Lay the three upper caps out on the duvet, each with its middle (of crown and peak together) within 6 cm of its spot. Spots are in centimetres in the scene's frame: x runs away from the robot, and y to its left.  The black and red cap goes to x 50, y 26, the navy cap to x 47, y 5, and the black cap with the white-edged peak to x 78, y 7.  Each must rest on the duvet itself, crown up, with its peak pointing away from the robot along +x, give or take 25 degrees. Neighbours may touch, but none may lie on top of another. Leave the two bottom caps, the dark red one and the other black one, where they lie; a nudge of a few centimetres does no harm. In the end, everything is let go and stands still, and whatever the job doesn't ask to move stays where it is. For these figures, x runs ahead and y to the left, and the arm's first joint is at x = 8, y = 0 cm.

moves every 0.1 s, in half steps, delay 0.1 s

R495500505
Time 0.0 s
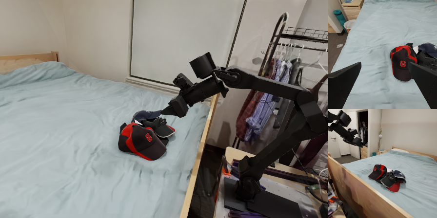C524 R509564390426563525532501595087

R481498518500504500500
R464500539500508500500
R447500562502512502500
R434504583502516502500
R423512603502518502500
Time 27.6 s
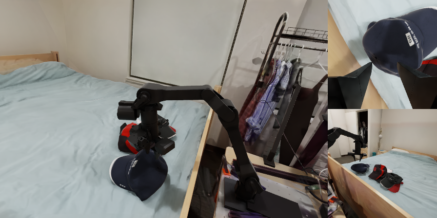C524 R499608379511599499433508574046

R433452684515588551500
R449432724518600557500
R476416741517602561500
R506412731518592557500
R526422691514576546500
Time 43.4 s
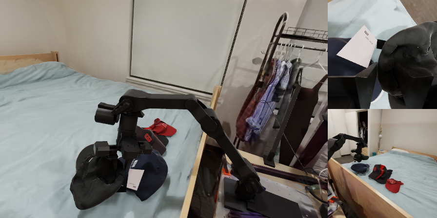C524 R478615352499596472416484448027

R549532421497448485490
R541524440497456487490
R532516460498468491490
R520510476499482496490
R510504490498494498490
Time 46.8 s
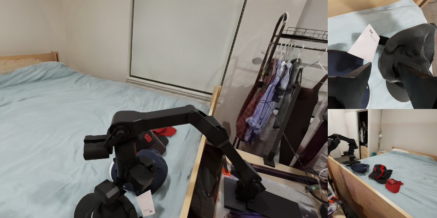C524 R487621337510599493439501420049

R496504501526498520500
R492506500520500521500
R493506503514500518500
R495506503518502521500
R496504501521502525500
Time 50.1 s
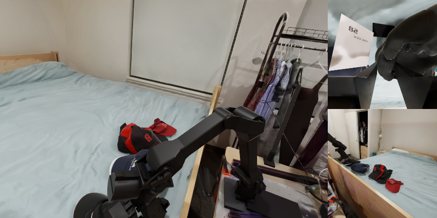C524 R487626337466589529438502422027

R504466501
R502464500
R503466503
R504468501
R500480500
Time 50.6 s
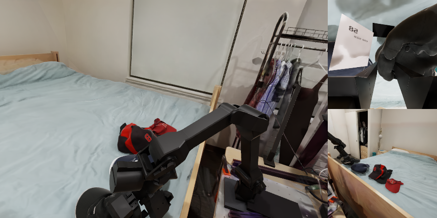C524 R488619337466589529438502421027

R498490500
R498496502
R498496502
R498496500
hold
hold
R498496500
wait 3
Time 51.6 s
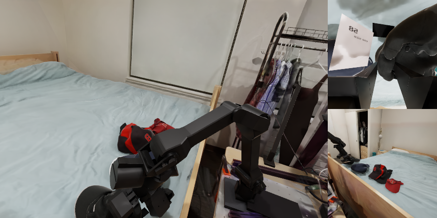C524 R488618337465589529438502421027

hold
R490500506
R460500522498498502490
R420500545497496505490
R386500576496494507490
R367500607498494510490
R360500638499492512490
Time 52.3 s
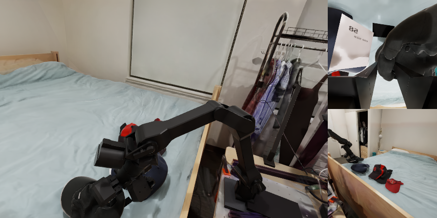C524 R467618351460588525440496420027

R367502667503490513490
R384504683507490514490
R410504687511492515490
R436504672513494515490
R459504634512494511490
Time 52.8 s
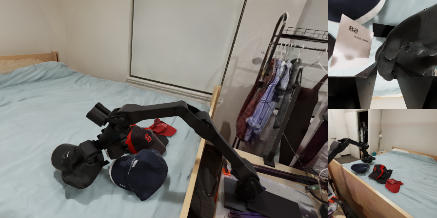C524 R443619390449582527446494416027

R479502583507496506490
R491500531
R498502502
R498504498
R500504498
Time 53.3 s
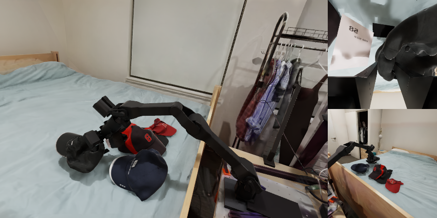C524 R438620405446579528449495414027

hold
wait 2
R502514500
R500526500501500496490
R502530500499500496490
R500528500499500496490
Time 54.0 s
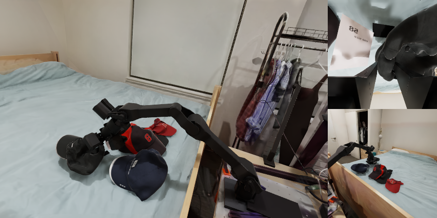C524 R439624405447580528448496415027

R502532500499500496490
R500530500499500496490
R500522500
R500516500
R502520498
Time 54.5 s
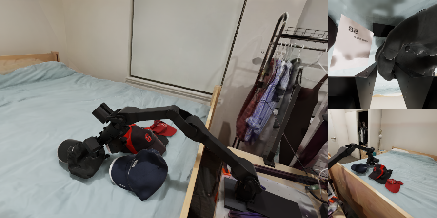C524 R438628405448580528448496415027

R502516498499500496522
R502512498499500496522
R502510498498500498521
R502508498
hold
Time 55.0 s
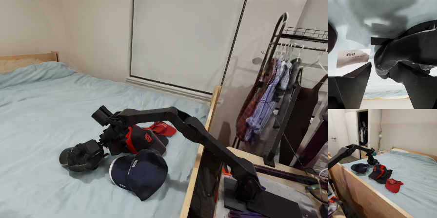C524 R439631405449582527448497414049

hold
hold
R500486500502500502505
R500474500502500502505
R500472500502500502500
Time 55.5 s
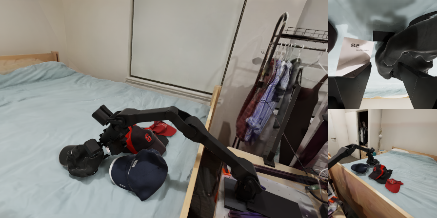C524 R439629405448581528448496414053

R500470502501500504500
R500470500
R500472500501500504500
R504472499502500502532
R509474498500500500532
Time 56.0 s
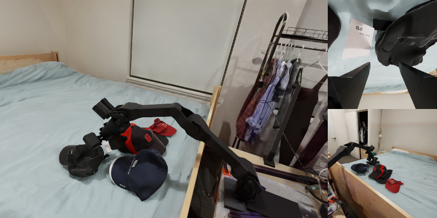C524 R438621405446579528448495414066

R511474498500500500520
R511474498
R511474496
R511474498
R506484499
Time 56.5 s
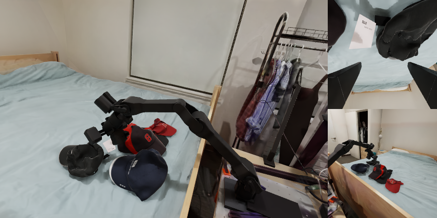C524 R441614404446579528448495414087

R502496500475534513500
R500500500449568525500
R500500500437586533500
R500502500438586531500
R500504498438586531500
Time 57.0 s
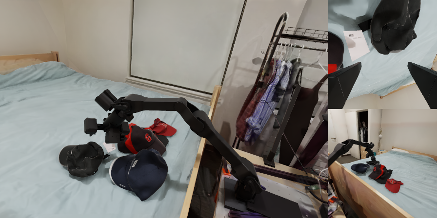C524 R441612404446579528419459459087

R500502500438586531500
R500504500437586533500
R500502500437586533500
R502504500438586531500
R502500500438584531500
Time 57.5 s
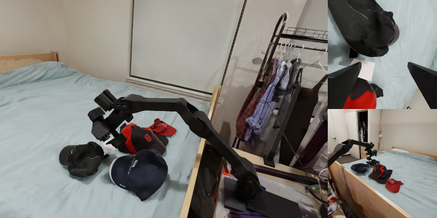C524 R441612405446579528437439549087

R502502502438586531500
R500504500438586531500
R500502502463552520500
R502504500488518506500
R502504500
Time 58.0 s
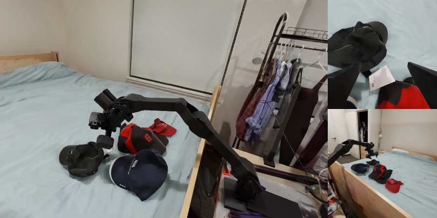C524 R441613405446579528486458590087

hold
hold
hold
R512502517494508499500
R550504559479526495500
R595502604461550491500
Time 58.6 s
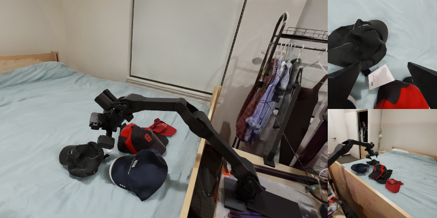C524 R445613409449582528491463592087

R633500627447568490500
R646496616445574489500
R632492588453566491500
R587492549470544495500
R537496517488518497500
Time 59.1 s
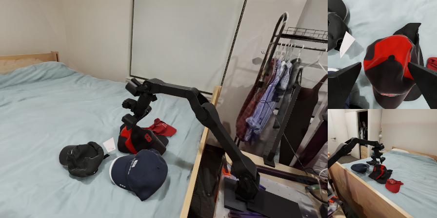C524 R477612435469594516544499590087

R506498501
hold
hold
hold
hold
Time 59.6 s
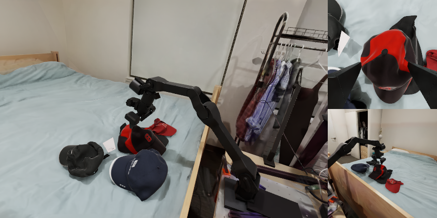C524 R477611435470594515545500590087

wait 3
R498512502
R498524502498498498500
R497530503
R497532505498498498500
R497524505498498498500
R499522504498498498500
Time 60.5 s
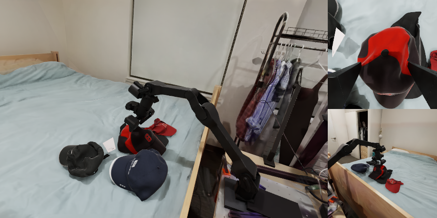C524 R476618436471595514543500590087

R500526500497498497500
R500528498497500495500
R502530500
R502526500499500496500
R502520500
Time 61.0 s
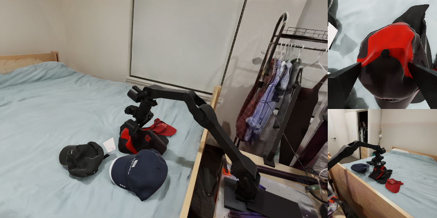C524 R476624435473596512542501591087

R502512500
R502506500498500500460
R502504500498500500460
R502502502500500500460
R502504498500500498460
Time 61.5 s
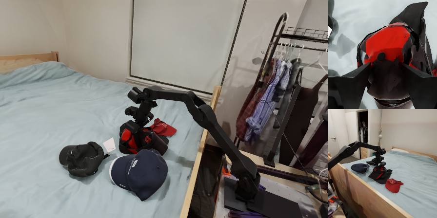C524 R476624436473596512543501590043

R501504496500500498460
R500502500498500500460
R500504500498500500460
R500500500500502500460
R502492500502500500490
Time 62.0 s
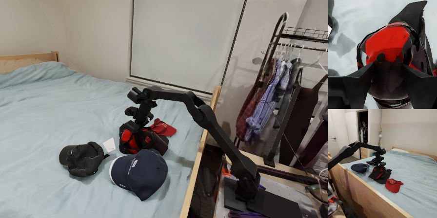C524 R476625436474596512543501590041

R505478505
R505470507503500505490
R502466509503500505490
R503474507503500505490
R502470509
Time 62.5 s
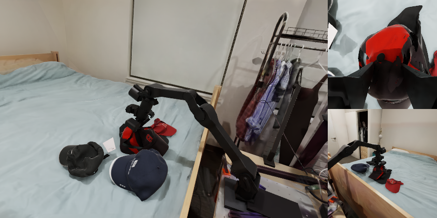C524 R477620436472595512542501591041

R504470509503502505490
R504466509503500505490
R504464509505500505490
R503470507503500505490
R501480504
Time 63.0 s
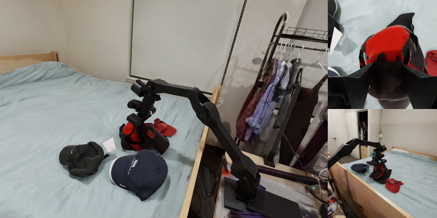C524 R478614438470594514542500591041

R499490504
R499494504
R499494504
R498494502
R498492502
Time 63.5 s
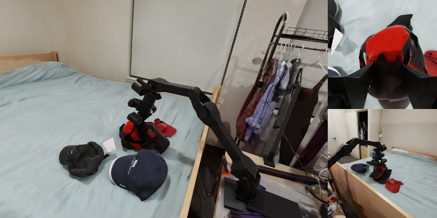C524 R478613438469594515543500591041

R500496502
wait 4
R498498500
R497494495504494501490
R494490488506486499490
R492486482509478498490
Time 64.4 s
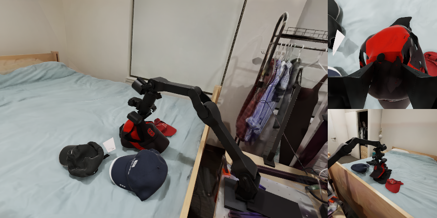C524 R478612438468593515539498592040

R488478479511470498490
R487474475513464499490
R484472470517460498490
R485468466519456498490
R484466461521452499490
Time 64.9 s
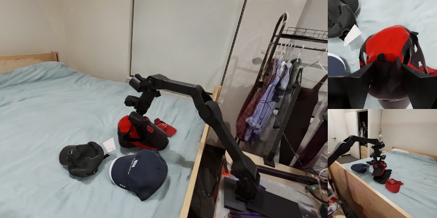C524 R474605430464592515508487599040

R485464460521448499490
R483462457523446497490
R484460453525444498490
R485458451527442498490
R487458450529440498490
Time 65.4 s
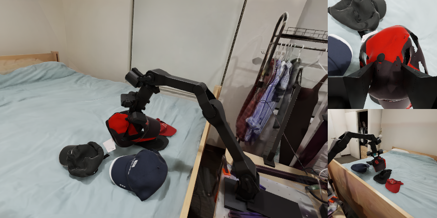C524 R469595419458589515462468587040

R489460450529442498490
R491460451529444498490
R490460453529444498490
R494462454529446498490
R496464454527448500490
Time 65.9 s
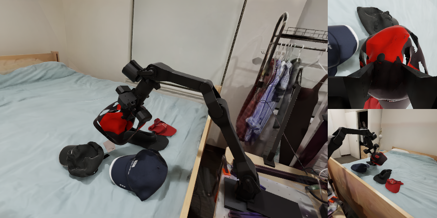C524 R466585407451586513427452548040

R498466456527452500490
R496470462525456500490
R498474463522460501490
R499476469520466501490
R500478473518472500490
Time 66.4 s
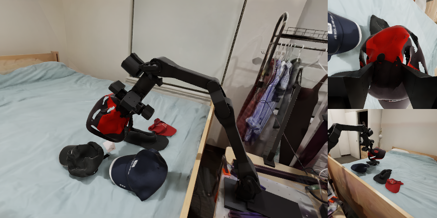C524 R465578397446583510417445507040

R501484478514476501490
R502488484510482500490
R500494492506490499490
R499496496
hold
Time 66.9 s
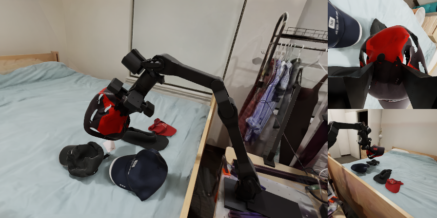C524 R465575393444582509417445492040

hold
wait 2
R500512482501492496490
R498540428504472482490
R505574364508446467490
R523598310510422455490
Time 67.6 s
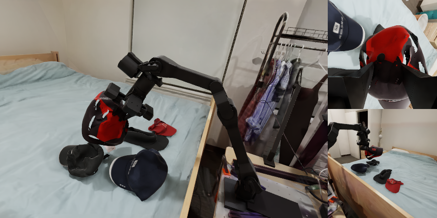C524 R466582380453588502414455476040

R549608288512410449490
R572600293512406449490
R584586320511412453490
R580564365509428463490
R556538418505456477490
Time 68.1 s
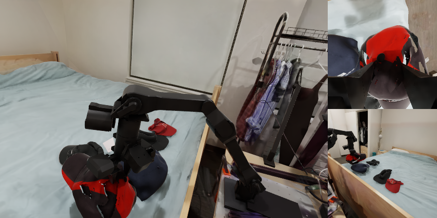C524 R482605333496599490446490417040

R524514468502482490490
R505502497
hold
hold
hold
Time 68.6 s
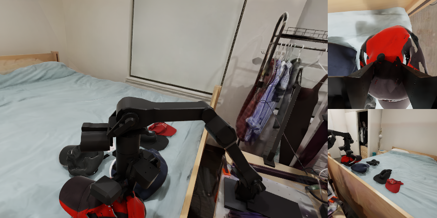C524 R485607329501600491451493413040

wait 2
R500512500501500496490
R500524498501500494490
R500532500502500492490
R502532500502500492490
R502530500502500492490
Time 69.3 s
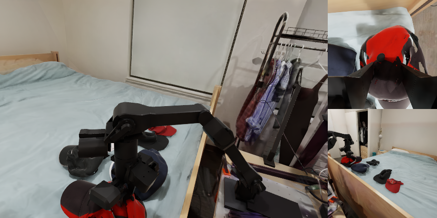C524 R486611329505600492451495413040

R502530500502500492490
R500522500501500494490
R500516500
R500512500501500496490
R500510500501500496540
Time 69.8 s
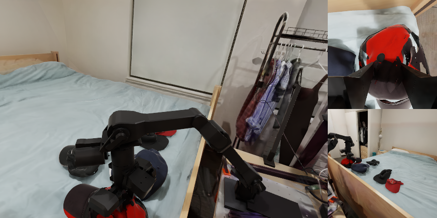C524 R486616329509599493451498413040

R500506500500500498540
R500504500500500500538
R502502500500500500517
hold
hold
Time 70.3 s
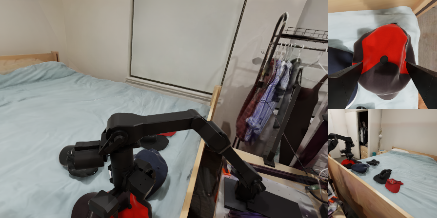C524 R486617329510599493451499413080

hold
hold
R500490502500500502500
R498476500499500506500
R498470500498500508500
